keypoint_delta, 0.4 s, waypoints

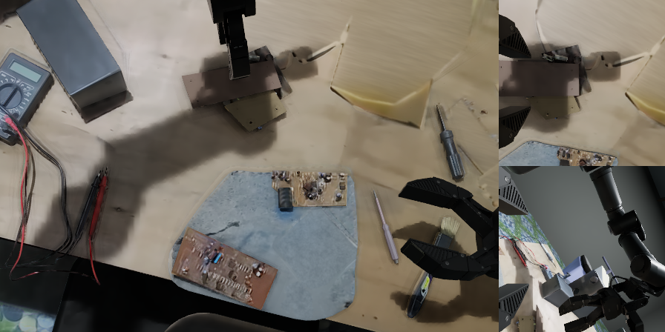R 287 667 59, -97 1 24, 21 49 84, 85. L 76 763 303, 15 95 -26, 20 -29 -94, 62. Camera 854, 13 98 18, 99 -13 0

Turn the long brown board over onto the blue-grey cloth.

R500498502500495496501501502 L475506501501495479490507514
